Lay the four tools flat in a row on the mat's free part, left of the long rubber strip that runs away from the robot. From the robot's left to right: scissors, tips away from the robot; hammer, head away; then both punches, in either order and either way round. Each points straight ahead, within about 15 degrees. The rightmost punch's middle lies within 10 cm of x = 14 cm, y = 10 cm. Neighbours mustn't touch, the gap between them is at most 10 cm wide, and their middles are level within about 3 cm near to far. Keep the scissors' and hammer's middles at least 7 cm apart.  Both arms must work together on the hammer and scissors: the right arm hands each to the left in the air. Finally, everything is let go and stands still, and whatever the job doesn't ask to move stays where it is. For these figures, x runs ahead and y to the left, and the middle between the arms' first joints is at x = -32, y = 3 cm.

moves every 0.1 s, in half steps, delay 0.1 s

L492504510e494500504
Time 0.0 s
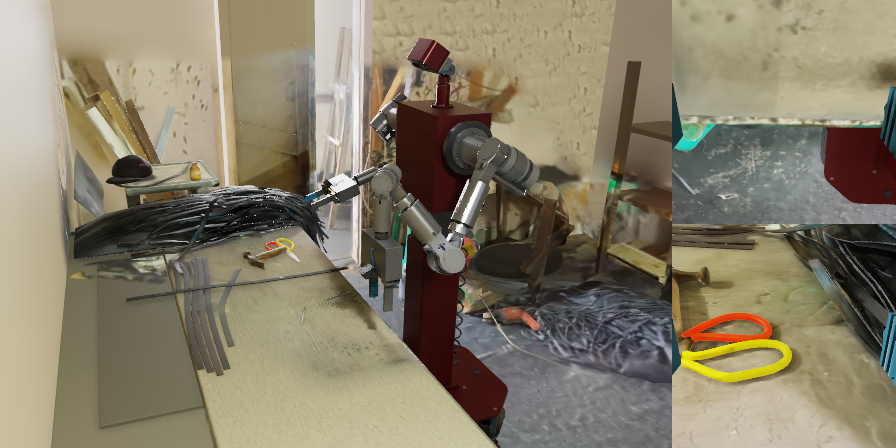C520 R476676792411533467465500594074e607645834 L529680604501600499465501594075e569650604

L470516540505496498500e483498517
L442526577508492496500e465494532
L423532610508490496500e452488544
L418536638508490496500e443482556
L419538651504488495500e440476565
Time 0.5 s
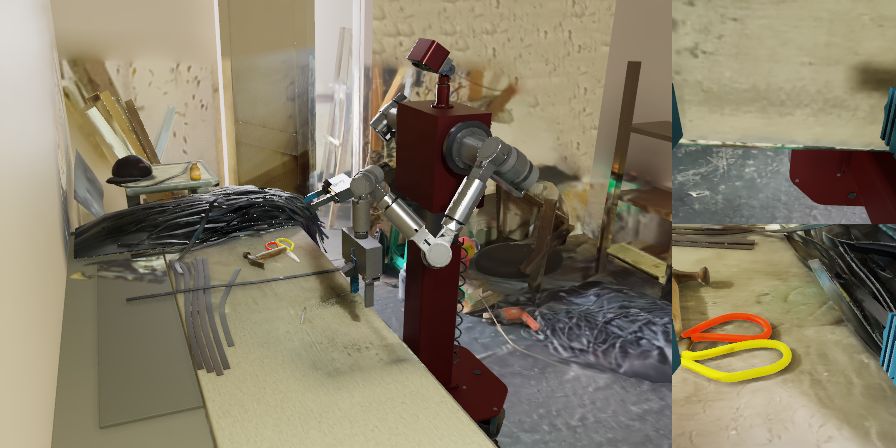C520 R476676792411533467465500594074e607645834 L516685622503600504459497591075e562648611

L427536654499486497500e440470572
L436532647496484501500e446466572
L446528629492486504500e454464568
L460524604492488505500e463468561
L470518576492490504500e474474548
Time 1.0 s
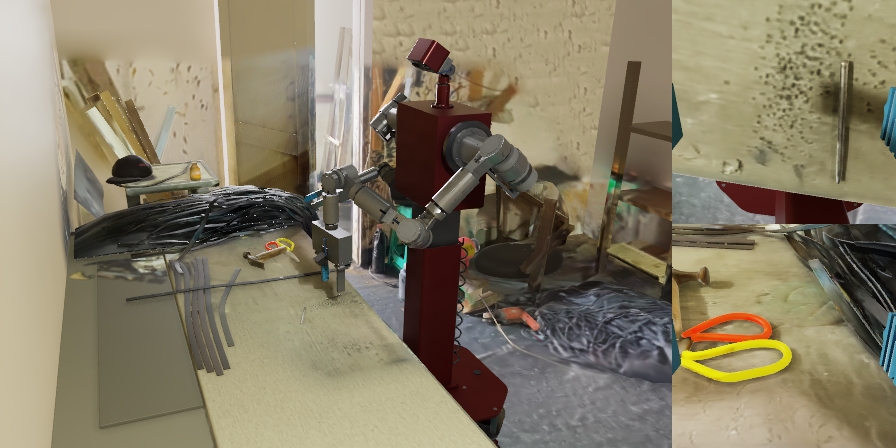C520 R476676792411533467465500594074e607645834 L498693660502600503446498584075e548640627

L482510543495494502500e485482531
L494504517e496494511
L501502503
hold
hold
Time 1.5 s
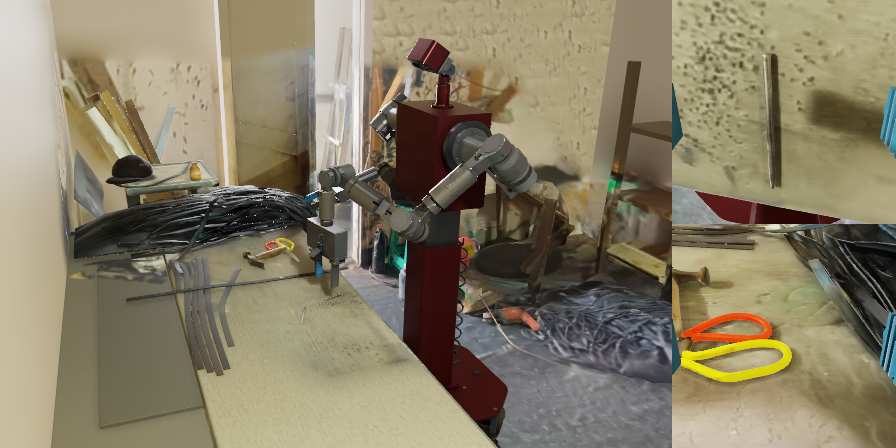C520 R476676792411533467465500594074e606645833 L495695668500600501443499582075e545637633

L502504501
L502504501
hold
R496500494496504499500 L504508501500498500460
R491502488493506495500 L508514503500498500460
R489502483484514490500 L511520504500500500467
R487502478477524487500 L513522505500500500480
R485502477475526487500 L513524505500500500492
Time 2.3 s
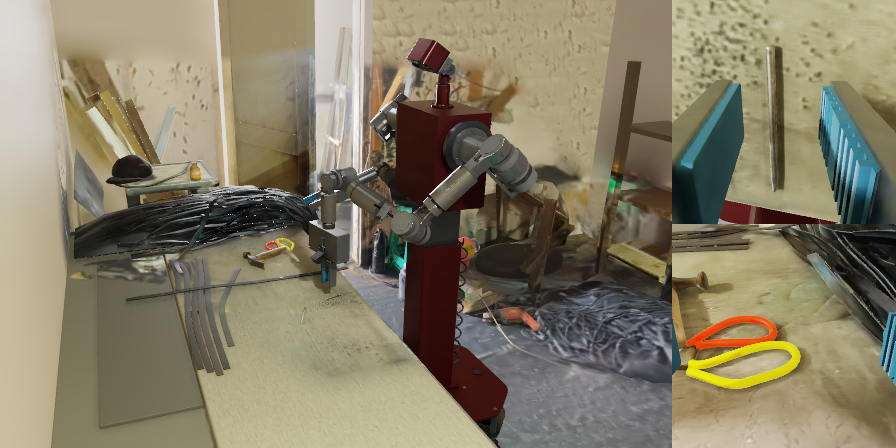C520 R474677789410536473476512596074e605649825 L497698668500600500443500582023e547639633

R485504477475526487500e485526443 L513524505
R485504477475526487500e479524452 L513524505e515526512
R485502477480524486500 L513524505e516528514
R486502476475526487500 L513524505500498500500
R484502475473526486500 L513524505
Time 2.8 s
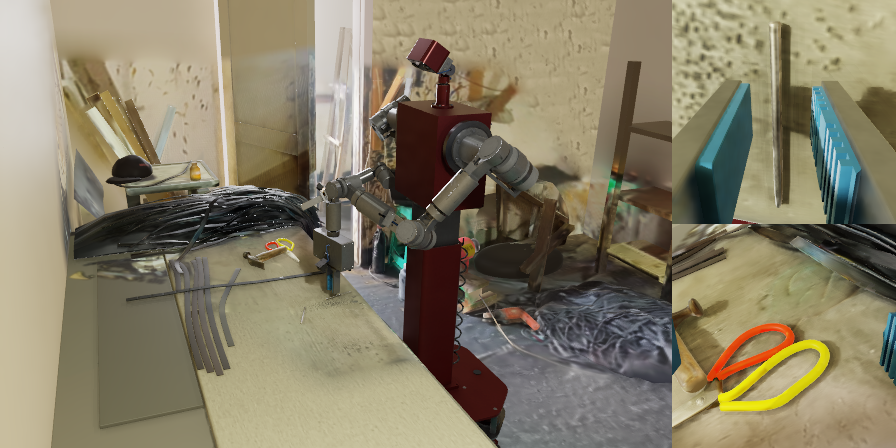C520 R470677783410542486503536593074e600656807 L500705670500600500442499582022e550645634

R485504477476524485500e451538482 L509524503
R485502477477524487500e444540490 L504526501
R485502477477524487500 L502520501
R485502477478524485500 L502512501e508512514
R485502477475526487500e425538479 L500506500500500500479e505510515
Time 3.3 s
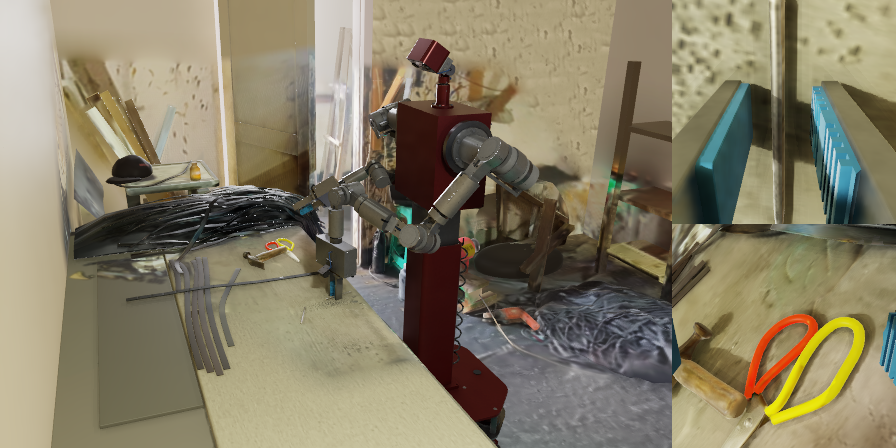C520 R467679777414552495527553581074e589663799 L501709670499600500442499581022e552647634

R483500477477526487500e421534484 L500504500500500500479
R483502477478524485500 L504506499
R485502477477522487500
R500500500500500500500 L500500500500500500500
R500500500500500500500
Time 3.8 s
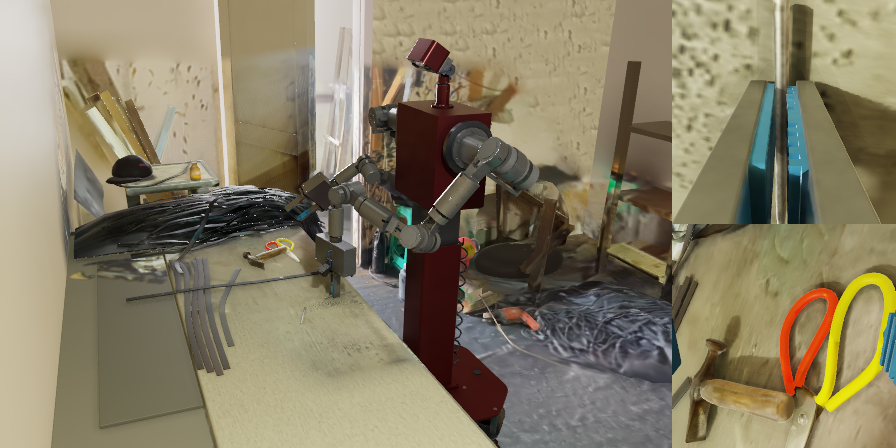C520 R464679772420560500547562563074e572669792 L500708670499600501443498582004e552648635

R499504497493506495500
R498498495
hold
hold
hold
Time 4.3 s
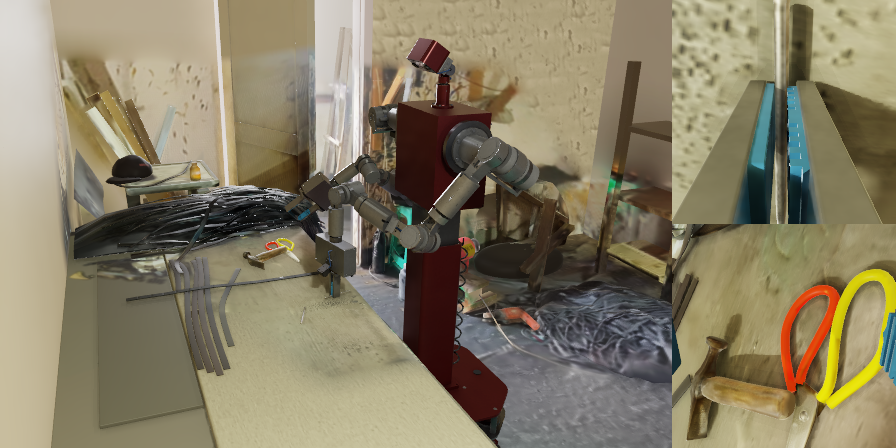C520 R464679772421561501549563560074e569670791 L500708670499600501443498582005e552648635

R495494492498504499500 L500490500
R489488483495508496500 L500482500
R489484479484516492500e426510481 L498478499
R489484479477522487500e410508478 L500478500
R485484482478524485500 L500478500
R486484480475524487500 L500478500
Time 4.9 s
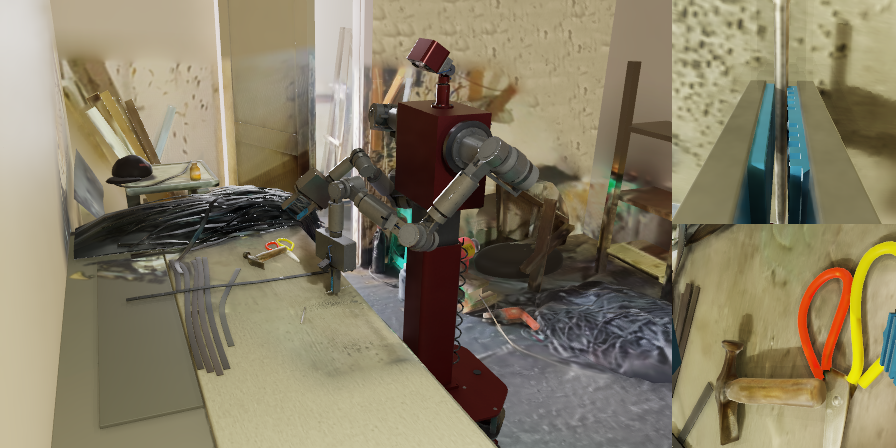C520 R461677768426568503562565544074e557671787 L501704670499600501443499582005e551647635

R492488486486514493500e447496487 L500488500
R497494497e476500502
hold
hold
hold
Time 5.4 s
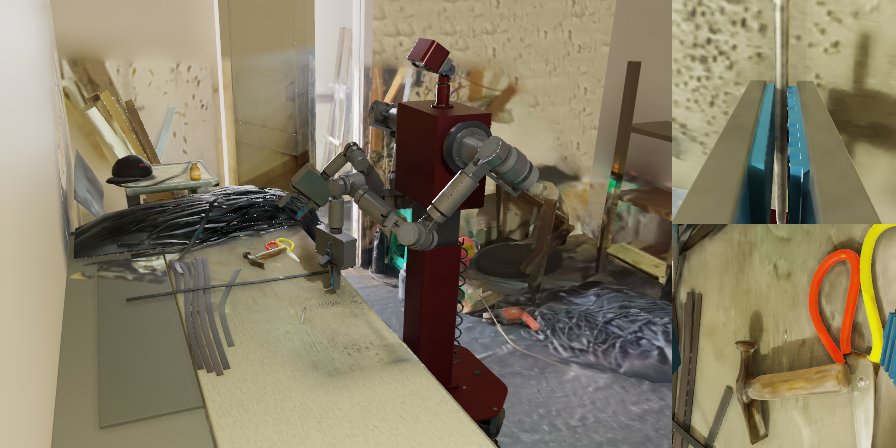C520 R460675766430571504568565533074e547670784 L501701670499600501443499582005e550644635

L491502501500504500497e494492500
L475504499499516497497e481474499
L455506494499526497497e468452501
L441506487500528500497e463440501
L437500479500526500497e465434502
L444496478500520500497e470440506
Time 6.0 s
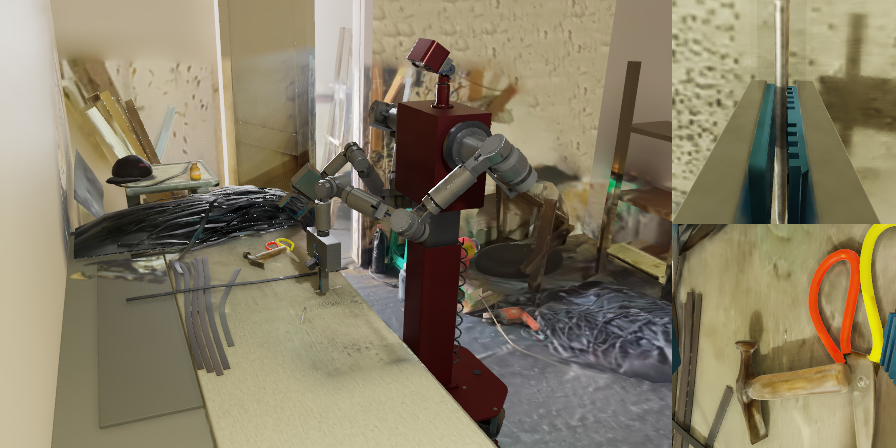C520 R460675766430571504568565533074e547670784 L491703668500600500459500591004e545636635

L464494483499510502497e482460504
L486496493e494484500
hold
hold
hold
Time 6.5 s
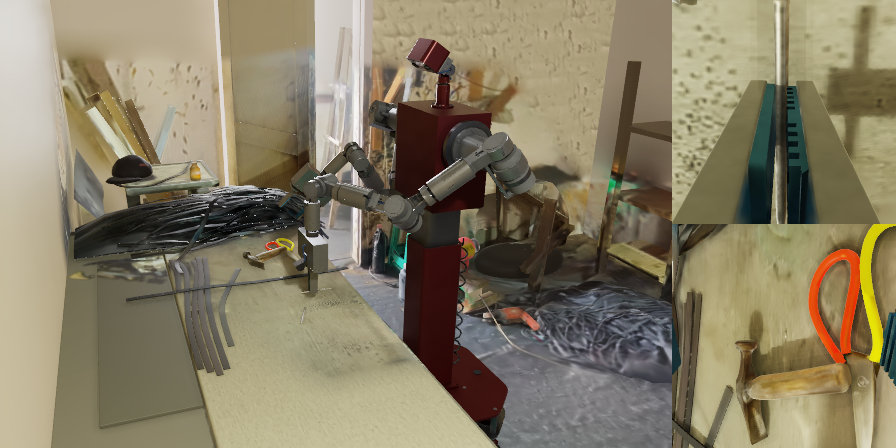C520 R460675766430571504568565533074e547670784 L485702665500600500466500594004e541629636

hold
L499508502
L500518500
L500524500
L500524500
L500516500e508518514
L500512500e508518514
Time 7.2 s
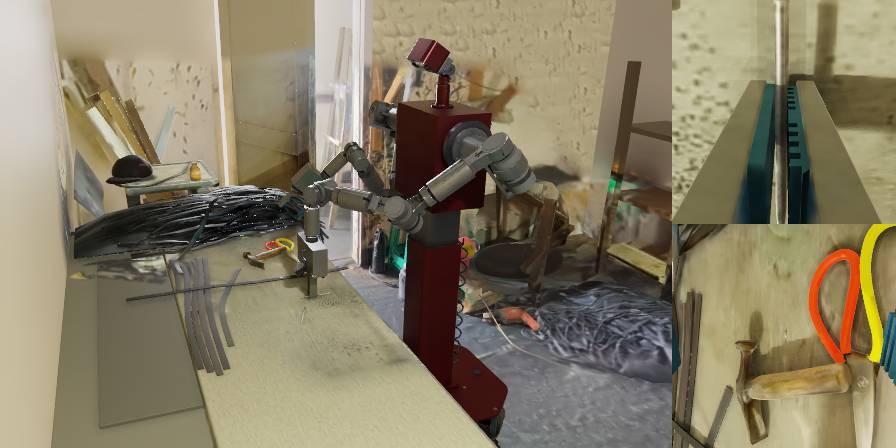C520 R460675766430571504568565533074e547670784 L484707665499600500466500594005e542630637

L502512501
L500506500500500500519
L500502500500500500519
L500490500500500500508
L500478500
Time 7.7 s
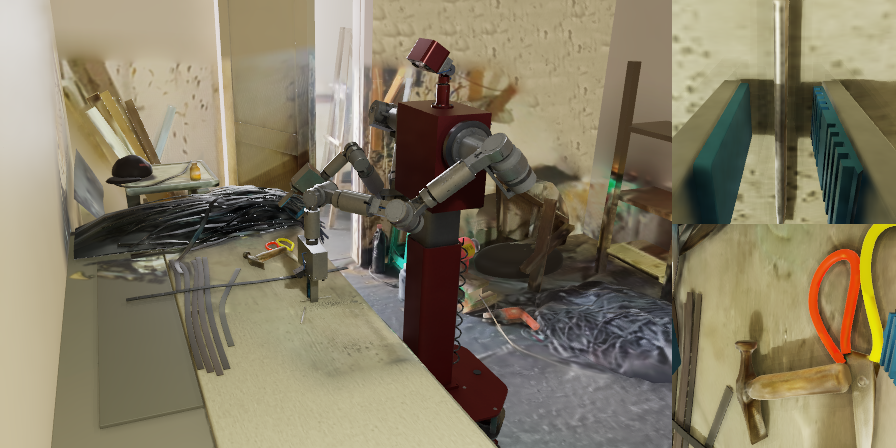C520 R460675766430571504568565533074e547670784 L484708665500600500466500594022e542632638

L500474500500500500518
L500474500500500500518
L500474500500500500505
L500472500
L501484498
